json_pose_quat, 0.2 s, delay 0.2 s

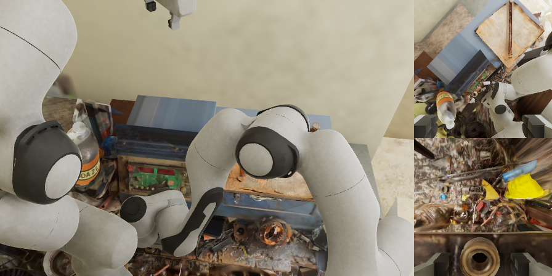R 157 237 17, 17 1 -98, 0 100 1, 53. L 313 168 717, 0 0 -100, -73 -68 0, 77. Camera -385 -14 1090, 69 9 -72, 13 -99 0
{"right": {"position": [0.157, 0.237, 0.017], "rotation": [0.087, 0.002, 0.996, 0.004], "gripper": 0.053}, "left": {"position": [0.313, 0.168, 0.717], "rotation": [0.001, -0.917, 0.399, 0.002], "gripper": 0.077}}

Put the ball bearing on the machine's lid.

{"right": {"position": [0.156, 0.235, 0.012], "rotation": [0.088, 0.010, 0.996, 0.007], "gripper": 0.056}, "left": {"position": [0.312, 0.168, 0.717], "gripper": 0.078}}
